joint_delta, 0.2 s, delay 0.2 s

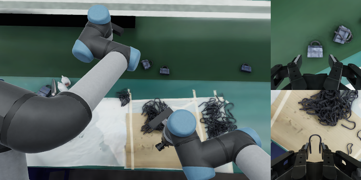R joints -160 -95 138 -132 -90 -20, 282 -59 85, 0 0 -100, 64 -76 0, 25. L joints -200 -58 92 -123 -90 9, 656 204 67, -1 0 -100, -50 -87 0, 59. Camera 121 65 988, 38 1 -93, 3 -100 0

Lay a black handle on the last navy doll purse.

R500499498502500500475 L500497498500500500501
